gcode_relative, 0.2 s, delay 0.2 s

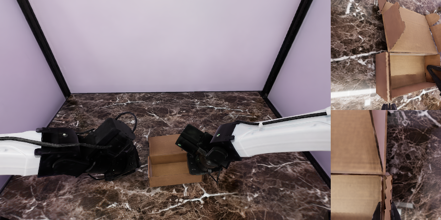R 245 -111 33, 40 4 -92, 10 -99 0, 10. L 201 93 115, 43 -40 -81, 11 -87 48, 0. Camera -87 1 580, 76 0 -65, 0 -100 -1

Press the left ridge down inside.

T1 G91 G1 X0.3 Y0.2 Z0.3 A0.0 B0.0 C0.0 S8.6
